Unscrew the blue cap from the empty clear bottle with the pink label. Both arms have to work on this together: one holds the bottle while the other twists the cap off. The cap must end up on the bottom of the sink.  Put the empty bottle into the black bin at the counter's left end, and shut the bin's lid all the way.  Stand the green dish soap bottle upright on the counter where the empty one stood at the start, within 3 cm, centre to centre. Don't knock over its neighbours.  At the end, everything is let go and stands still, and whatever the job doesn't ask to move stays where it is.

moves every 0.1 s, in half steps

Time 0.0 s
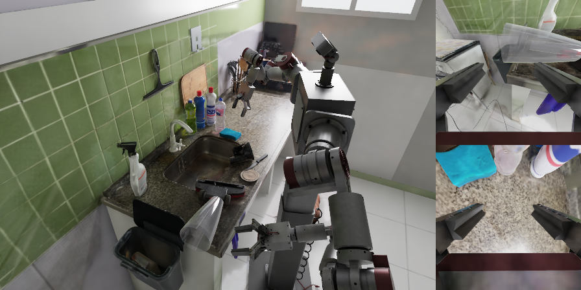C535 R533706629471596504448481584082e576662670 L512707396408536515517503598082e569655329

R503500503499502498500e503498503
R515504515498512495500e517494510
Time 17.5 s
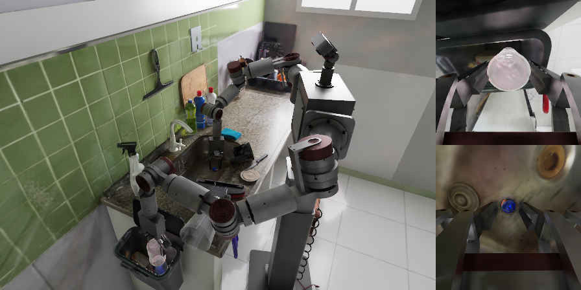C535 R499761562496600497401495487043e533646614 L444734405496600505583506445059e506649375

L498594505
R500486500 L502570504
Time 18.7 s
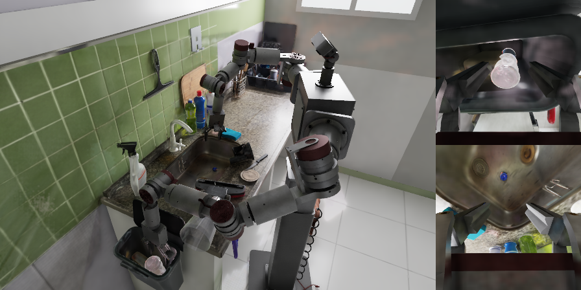C535 R495713570487596526404494473067e531615604 L445745406497600503583504445069e506654379

R478390525531488510512 L497416499
R470400531528488509512 L495396502
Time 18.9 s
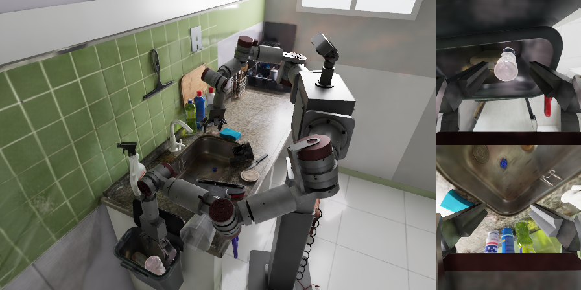C535 R493702573483592536405495468076e533609599 L445736405497600502583504445069e505650378

R464414538526488508507 L495390509502498504500
R453432547526490508505 L496388519503494507500
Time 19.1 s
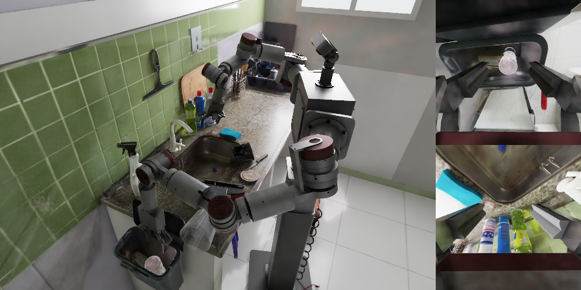C535 R488694578479587544407496463080e535605596 L445724407495600503584505446069e504646376

R443444554524492509500 L497388528504492509500
R440450557523492507500 L499398531504492509500
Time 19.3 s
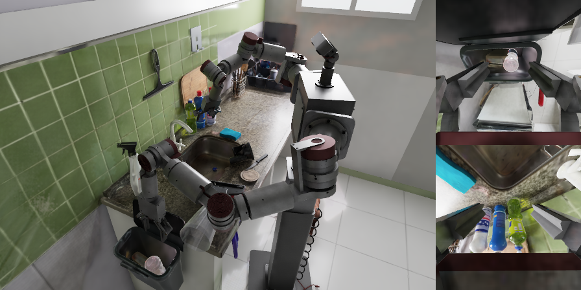C535 R484690583476584549408496460081e535604594 L445716409493600504585508448069e504643375

R440454557523490507500 L499408531504492509500e491478510
R443458554520492506500 L500434524503494507500e492488512
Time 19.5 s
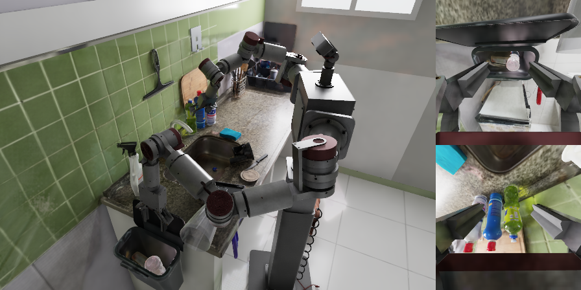C535 R476684591471578556410499456081e536603593 L445704413489599506587512452069e503640376

R448462550518494505500 L499460518
R465474535513496505500 L500480509
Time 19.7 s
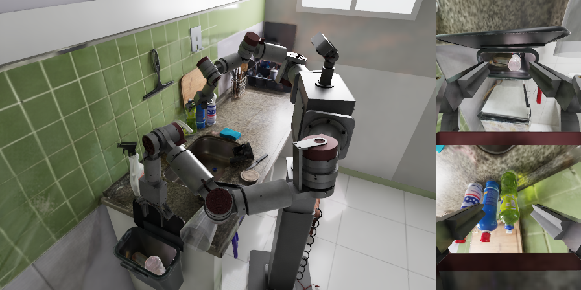C535 R471680596469573560411500454081e536603592 L445701414489599506587513453069e503639377

R477482523509496505500 L498492505
R489492509
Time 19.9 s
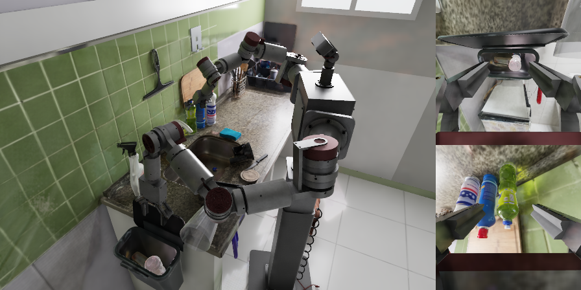C535 R469679597467572561412500453081e536602592 L445701414488599506587513453069e502639377

R496498502
hold
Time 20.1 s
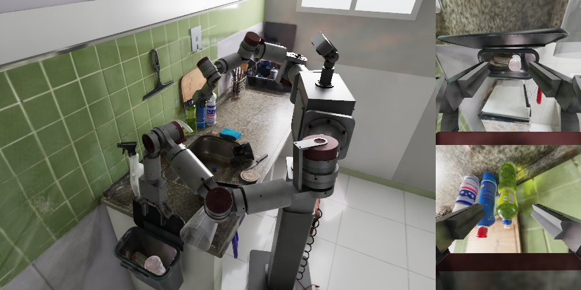C535 R469679597466571562412500452081e536602592 L445700414488599506587513453069e502639377

hold
R496508511 L503490507
R492516521 L505482515
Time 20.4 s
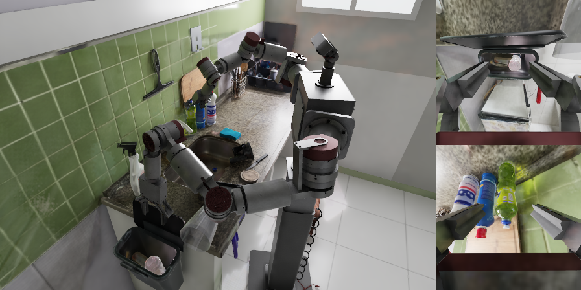C535 R468679597466571561412499452081e536602592 L445700415488599506587513453069e502639377

R485532535 L510472537
R481546546501502497500 L516464556
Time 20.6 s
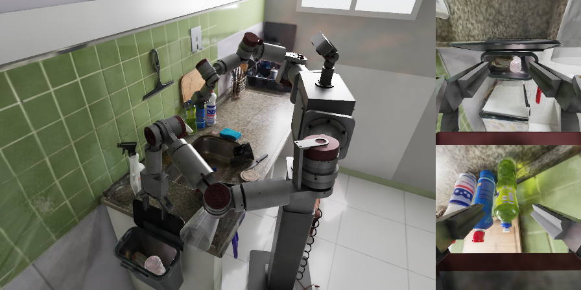C535 R467682601466571561412499452081e535604595 L446697418488599506588513454069e501638379

R483546545501502497495 L523478571
R484540538499500498495 L528496577
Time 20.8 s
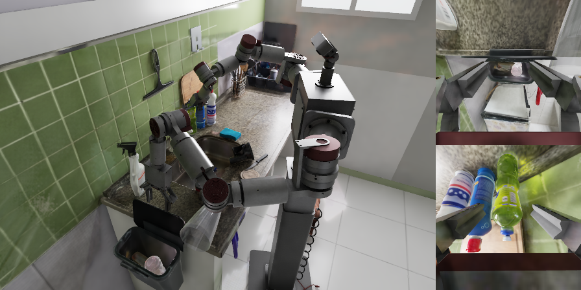C535 R464687606467571562412500452079e534607598 L448694427488599506588514454069e500637384

R484538533500500500495 L527526567
R486536532 L525548552
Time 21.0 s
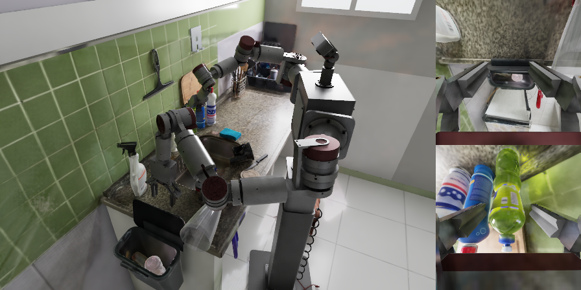C535 R462691609466571562412500452077e533609599 L451697434488599507587514453069e500639387

R490528522 L516562526
R494518516 L504566505
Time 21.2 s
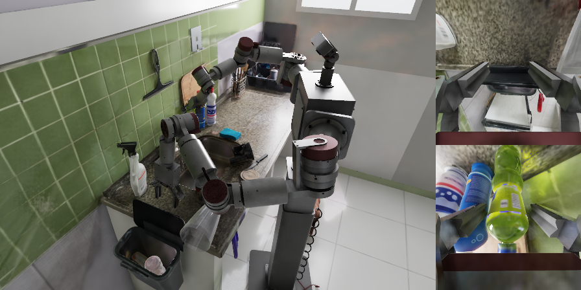C535 R461694611466571562412500452076e532610601 L453703437488599507587514453069e501642387

R499508507499500498490 L491550475
R503502501499500498490 L481528458
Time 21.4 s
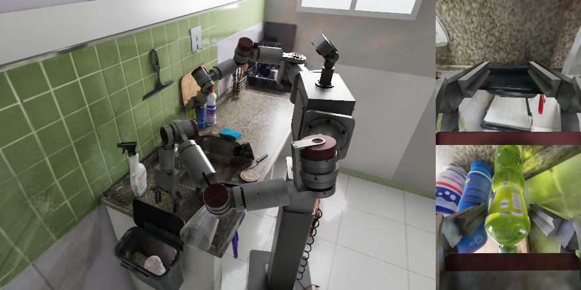C535 R461694612467571562412500452070e532610601 L452708434488599507587513452069e502644386

R505502498500502500489 L472514447
R505500498500500500494 L470506441
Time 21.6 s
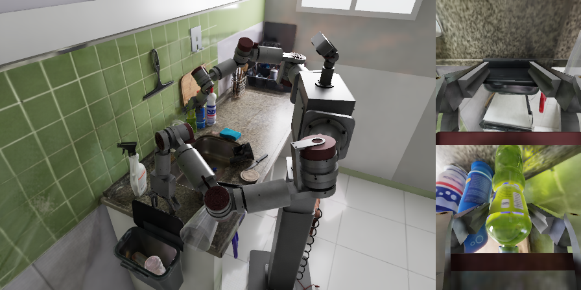C535 R461694613467571562412500453065e532610601 L449709430488599506587513452069e502644384

R505498496500500500491 L468504438
R507498497500500500492 L469504439
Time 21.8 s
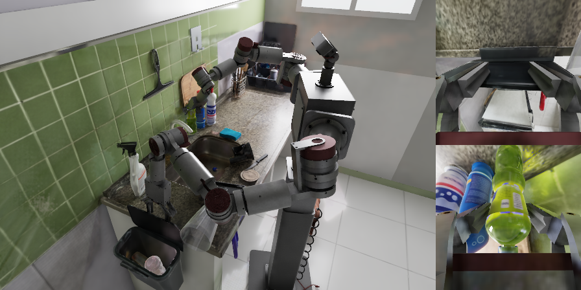C535 R462694612467571562412500453061e532610601 L445710422489599506587513452069e502644381

R510494493500500500460 L470498443
R512488492500500500460 L473492444
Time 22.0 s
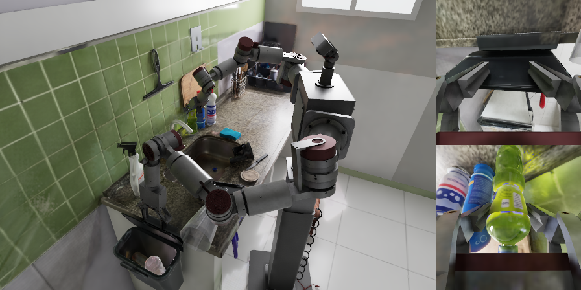C535 R463694611467571562412501453058e533609601 L442710415489599506587513452069e503643379

R516482486500500500460 L483466451501498502506
R517476484500500500460 L492444458500498500506
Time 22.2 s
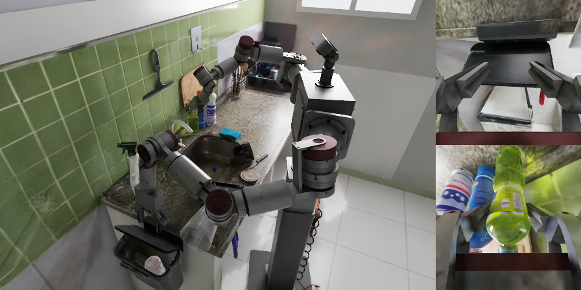C535 R465692610467571562412501453058e533608601 L441706410488599505587513452072e503640377

R516478486500500500460 L500428465500498500510e496470495
R513484490 L505418472501498502507e496468495
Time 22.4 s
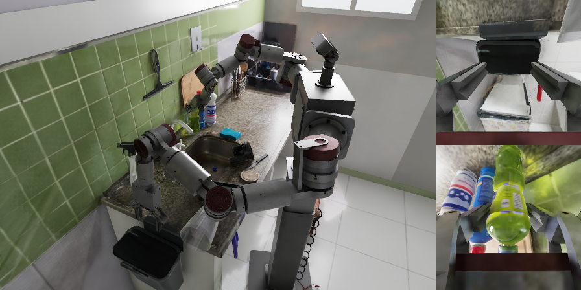C535 R467690609468571562412501453058e533607601 L441700408489599506587512453075e502638377

R506492495 L504436479501500502507
R501496497 L501458487
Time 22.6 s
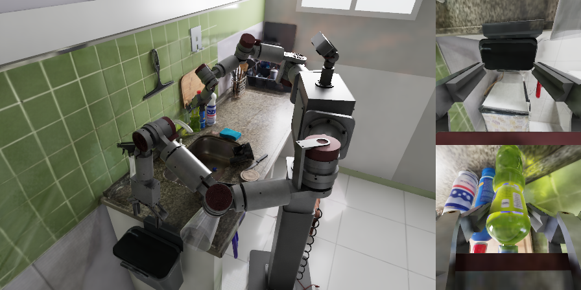C535 R468689609468571562412501453058e534606601 L442692405488599506587513453080e502635376

L499480494
L499492498
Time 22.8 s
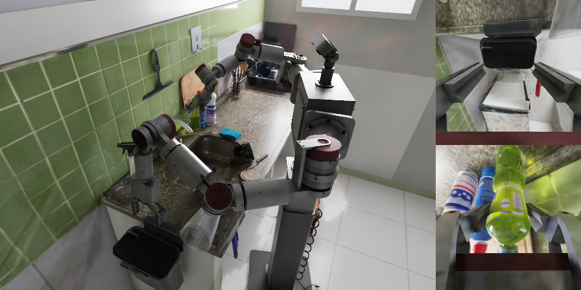C535 R468689609468571562412501453058e534606601 L441691405488599506587514453081e502634376

hold
hold
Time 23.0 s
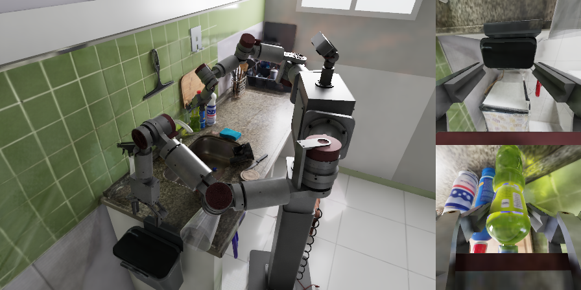C535 R468689609468571562412501453058e534606601 L441690405488599506587514453081e502633376

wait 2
R510498493
R523498488
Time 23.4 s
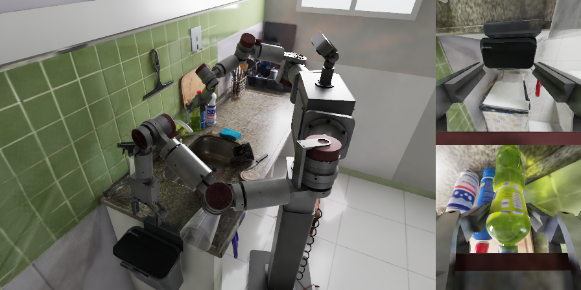C535 R469689608468571563412501453058e534605601 L441690405488599506587514453081e502633376

R546494475
R563490465
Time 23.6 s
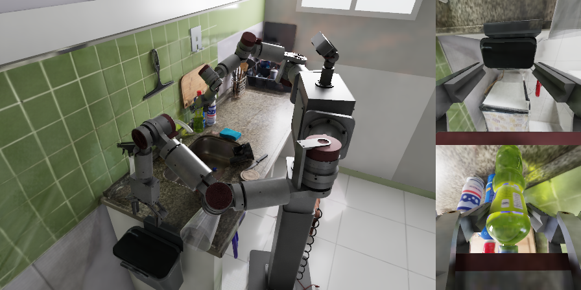C535 R475688605468571563411501454058e534603601 L441690405488599506587514453081e502633376

R572490481
R577492501
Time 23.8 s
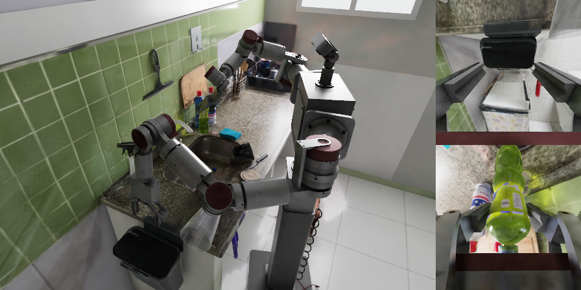C535 R483688602467571562412501453058e535601601 L441690405488599506587514453081e502633376

R578494533
R572496558
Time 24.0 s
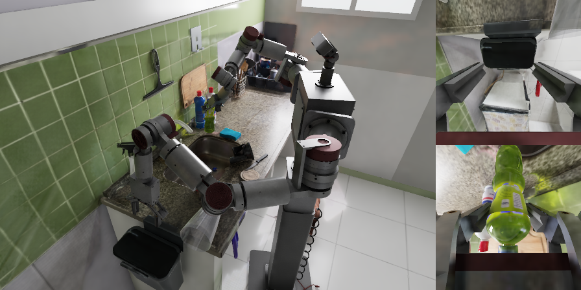C535 R491688606467571562412501452058e536598606 L441690405488599506587514453081e502633376

R565500567
R562504565
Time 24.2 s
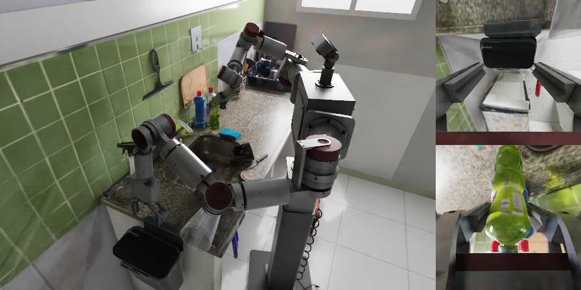C535 R498688613467571562412501452058e537595612 L441690405488599506587514453081e502633376

R544510546
R530518528
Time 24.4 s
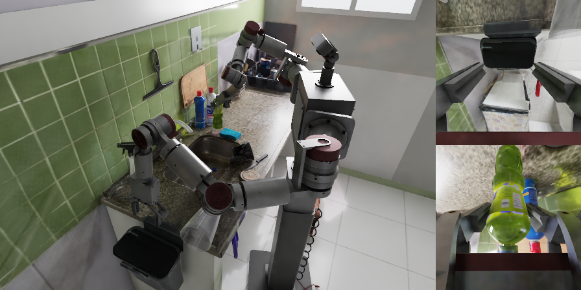C535 R502688617467571562412501452058e538594616 L441690405488599506587514453081e502633376

R515522513
R506526504
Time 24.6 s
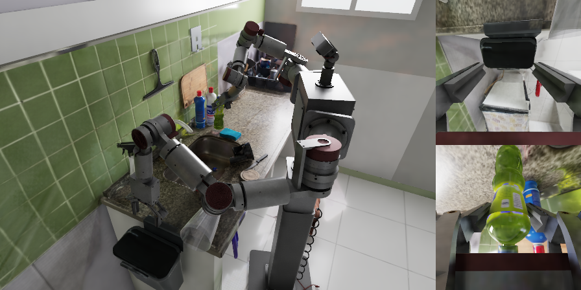C535 R503691618467571562412500453058e538595617 L441690405488599506587514453081e502633376

R502520499
R502514499
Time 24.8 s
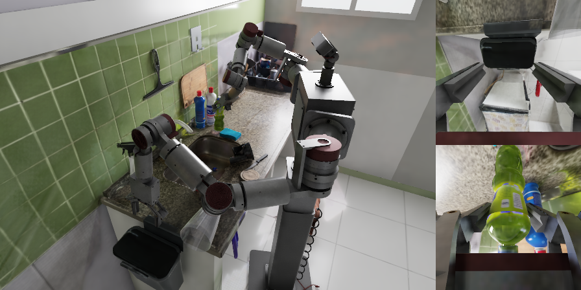C535 R504693618467571562412501453058e537596617 L441690405488599506587514453081e502633376

R500506500
hold
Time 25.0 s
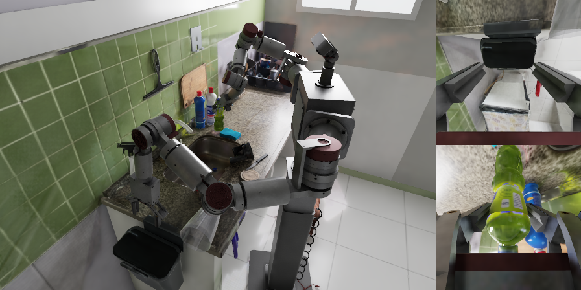C535 R504694618467571562412501453058e537596616 L441690405488599506587514453081e502633376

hold
hold
hold
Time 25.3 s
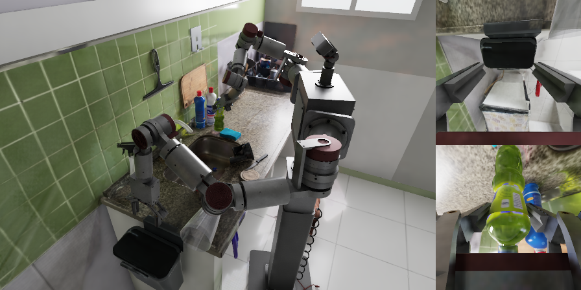C535 R504694618467571562412501453058e537596616 L441690405488599506587514453081e502633376

R500500500500500500522
R502500499500500500522
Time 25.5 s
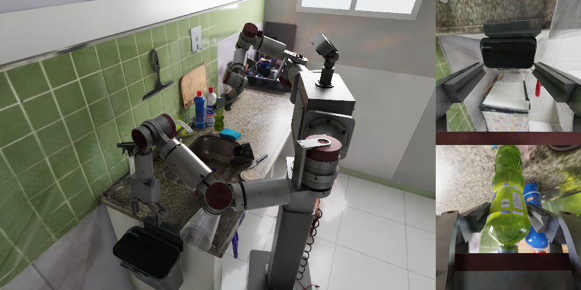C535 R504694618467571562412501453066e537596616 L441690405488599506587514453081e502633376

R502500499500500500518
hold
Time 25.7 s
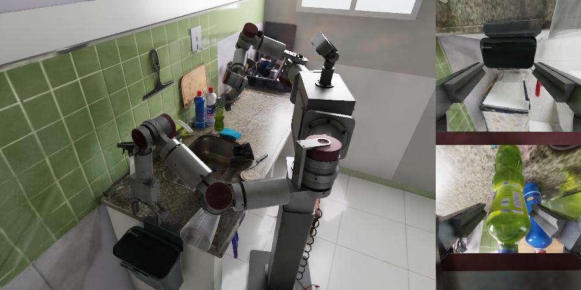C535 R504694618467571562412501453077e537596616 L441690405488599506587514453081e502633376

R504494494
R506488489
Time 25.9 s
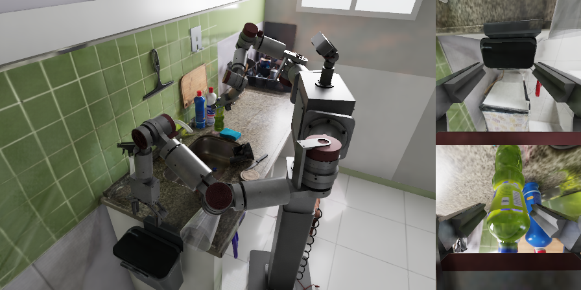C535 R504693618467571562412501453077e537596616 L441690405488599506587514453081e502633376

R510476478
R516466471
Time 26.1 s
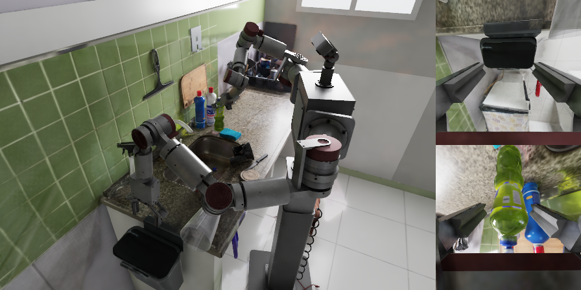C535 R505690616467571563412501453077e538594614 L441690405488599506587514453081e502633376

R519458463
R521454458
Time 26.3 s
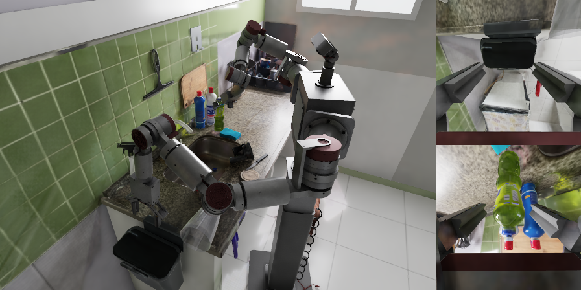C535 R507686612467571563412501453077e539592612 L441690405488599506587514453081e502633376

R522450455
R522450455
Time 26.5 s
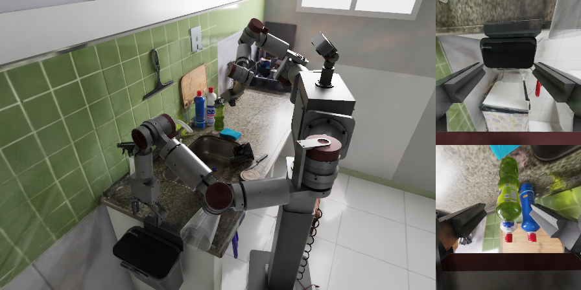C535 R510680608467571563412501453077e540590609 L441690405488599506587514453081e502633376

R516462467500500500505
R510476478500500500505
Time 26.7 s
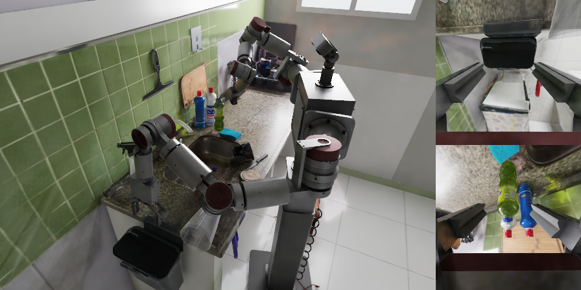C535 R511677604467571562412501453079e541588606 L441690405488599506587514453081e502633376

R506488489
R502496495
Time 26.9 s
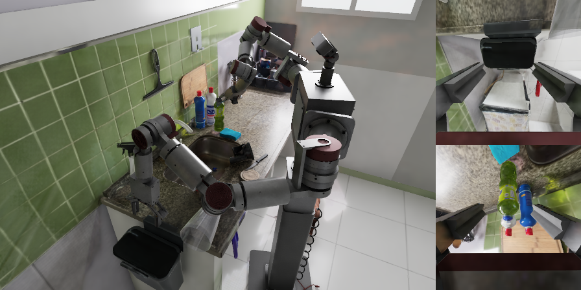C535 R512676604467571563412501453081e542587605 L441690405488599506587514453081e502633376

hold
hold
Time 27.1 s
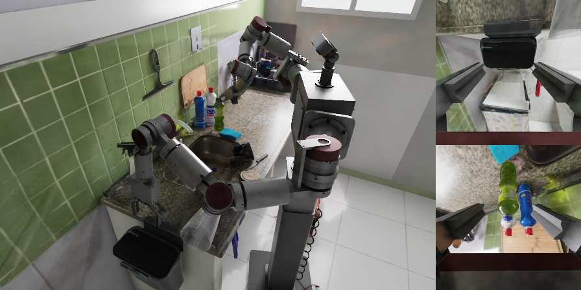C535 R512676603467571563412501453081e542587605 L441690405488599506587514453081e502633376

hold
hold
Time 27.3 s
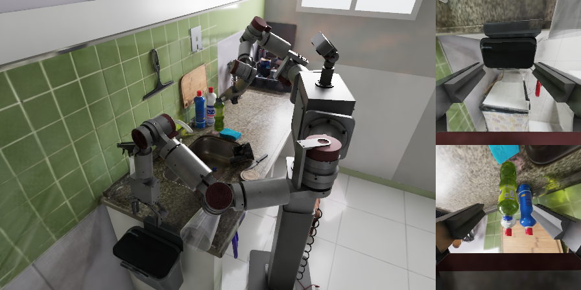C535 R512676603467571563412501453081e542587605 L441690405488599506587514453081e502633376

hold
hold
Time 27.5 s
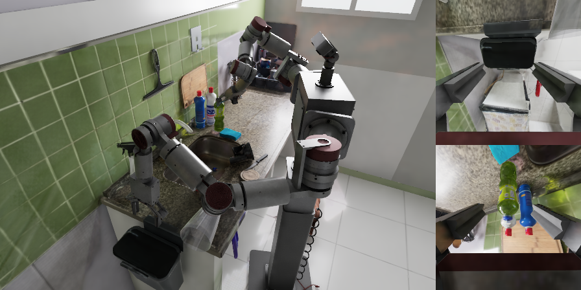C535 R512676603467571563412501453081e542587605 L441690405488599506587514453081e502633376

hold
hold
